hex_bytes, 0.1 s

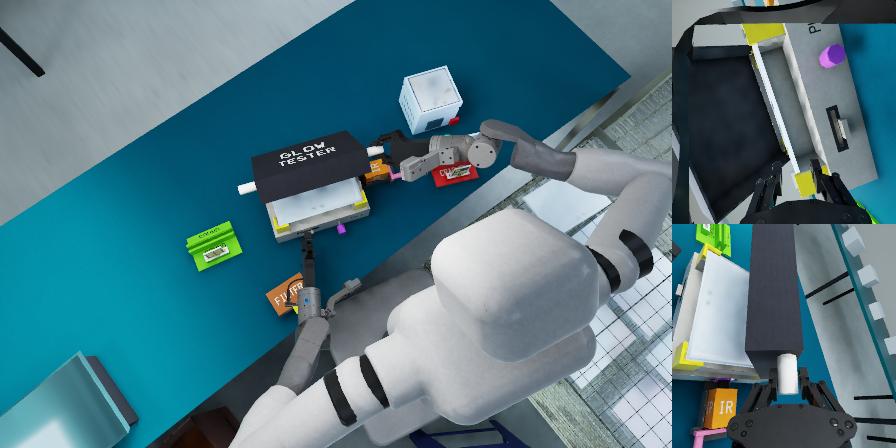R 104 996 469, -87 45 20, -21 -71 67, 23. L -67 1152 286, -7 18 98, -19 96 -19, 33. Camera 1263, 1 96 27, 100 -1 0

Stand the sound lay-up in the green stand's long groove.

800800800800800800B0B8337EA8208347EA7B98F2
